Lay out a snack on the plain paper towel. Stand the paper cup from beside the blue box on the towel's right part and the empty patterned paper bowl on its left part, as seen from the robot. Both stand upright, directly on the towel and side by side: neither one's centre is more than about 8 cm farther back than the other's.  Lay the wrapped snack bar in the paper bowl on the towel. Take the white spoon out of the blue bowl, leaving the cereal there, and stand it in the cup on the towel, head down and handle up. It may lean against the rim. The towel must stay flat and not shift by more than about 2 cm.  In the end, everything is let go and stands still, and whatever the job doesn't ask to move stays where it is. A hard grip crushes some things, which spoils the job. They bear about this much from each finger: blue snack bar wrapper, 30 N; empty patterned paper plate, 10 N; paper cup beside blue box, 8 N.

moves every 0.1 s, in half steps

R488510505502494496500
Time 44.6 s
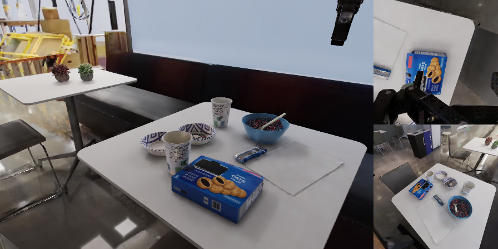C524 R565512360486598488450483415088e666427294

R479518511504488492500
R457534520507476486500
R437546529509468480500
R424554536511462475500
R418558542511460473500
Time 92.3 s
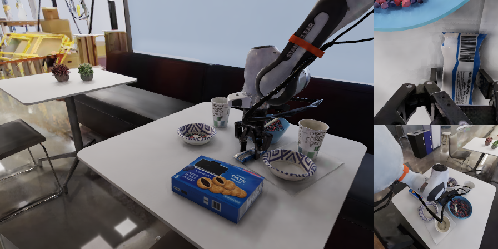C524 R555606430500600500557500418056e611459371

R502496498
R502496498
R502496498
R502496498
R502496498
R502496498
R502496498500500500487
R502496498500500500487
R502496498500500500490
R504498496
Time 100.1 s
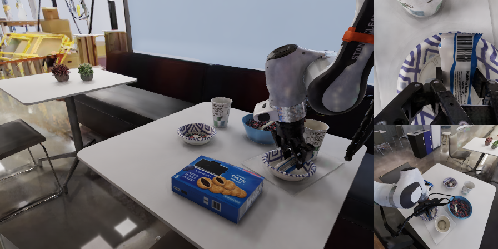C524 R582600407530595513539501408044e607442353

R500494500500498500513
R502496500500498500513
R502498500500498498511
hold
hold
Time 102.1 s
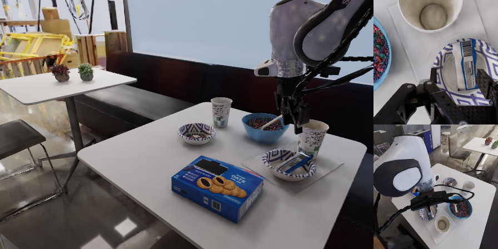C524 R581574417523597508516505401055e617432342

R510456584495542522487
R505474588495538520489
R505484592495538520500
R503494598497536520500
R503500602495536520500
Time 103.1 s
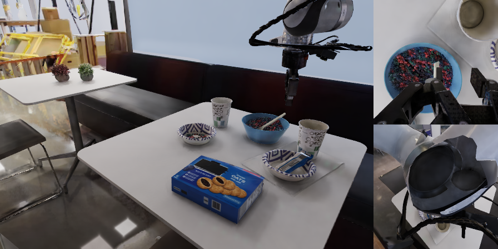C524 R588566447504600502469503405043e621437353

R493556550497516510500
R490560533496510506500
R487560525498508506500
R487556525500506506500
R487544525500506506500
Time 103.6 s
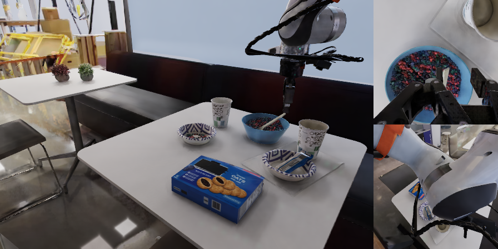C524 R588574450503600500466501406043e620442359

R489538523500506506500
R489534523502506508500
R489534523502506508500
R491534520502506506500
R491536518502506506500
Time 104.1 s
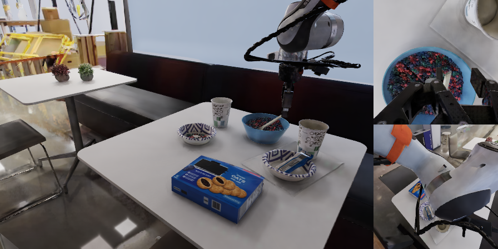C524 R587578450503600499465500406043e619444361

R491536520502506506500
R491530520502506506500
R491524520502506506500
R493518520502506506500
R493514518502506506500
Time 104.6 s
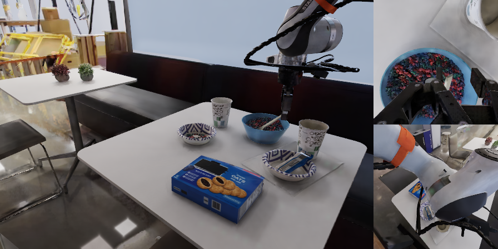C524 R587580450503600500465500406043e619445362

R493514518502506506500
R493514518502506506500
R495514516500504504500
R497512512
R496508506
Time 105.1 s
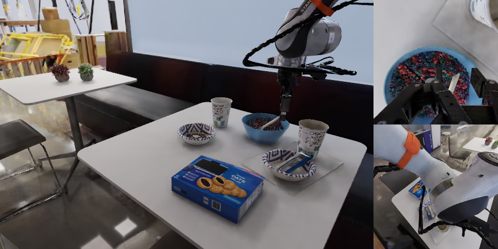C524 R587582453501600500463500407043e618447363

R494502502
R494498498
R496496496
R498496496
R500498496
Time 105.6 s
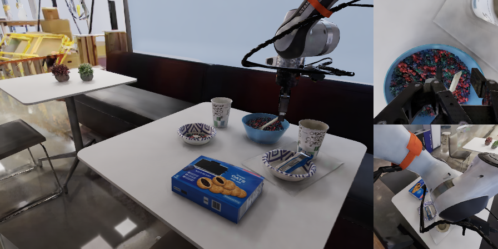C524 R586582453500600500463500407043e618447364

R502498496
R502498496
R502498496
R502498496
R502498496
R502498496500500500460
R502498496500500500460
R502498496500500500460
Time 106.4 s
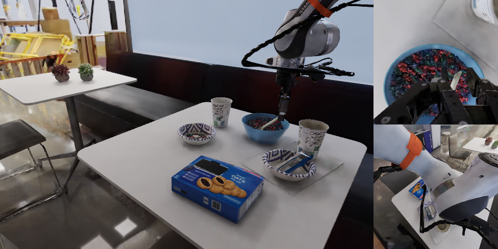C524 R586582453500600500463500407025e618447364

R502498496500500500469
R502498496500500500479
R502498496500500500489
R502498496500500500491
R502496498500500500493
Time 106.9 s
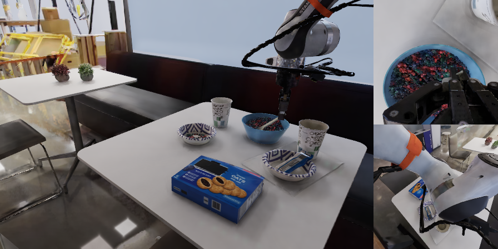C524 R586582453500600500463500407007e618447364

R502496498500500500493
R502498498500500500493
hold
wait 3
R508492498
R516482495
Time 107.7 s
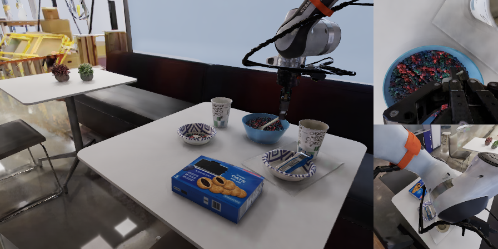C524 R587582452500600500463500407006e619446363

R533464488
R547450484
R549422479
R547400478
R537398478
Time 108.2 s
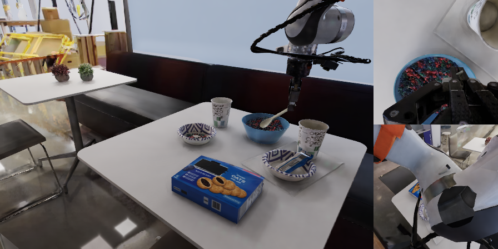C524 R593571451500600501463501407006e623440358

R523404481
R513438485
R507468488
R506492492
R506504496
